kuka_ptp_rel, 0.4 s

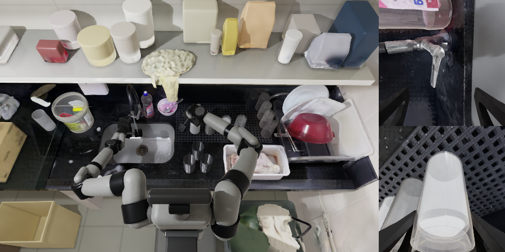R joints -62 24 -63 -84 -40 1 -80, 543 -56 125, 22 -16 -96, 64 77 2, 58. L joints -21 61 -37 -91 -29 2 0, 567 335 63, 88 -15 -45, -44 7 -89, 74. Camera -172 -30 1235, 52 1 -85, 1 -100 0

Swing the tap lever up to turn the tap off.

R: PTP_REL {A1 -0.03, A2 0.22, A3 -0.09, A4 0.08, A5 0.03, A6 -0.11, A7 0.16}
R: GRIP(17.6)
L: PTP_REL {A1 1.31, A2 -0.03, A3 2.05, A4 -0.26, A5 -0.63, A6 -0.63, A7 -0.77}
L: GRIP(75.5)
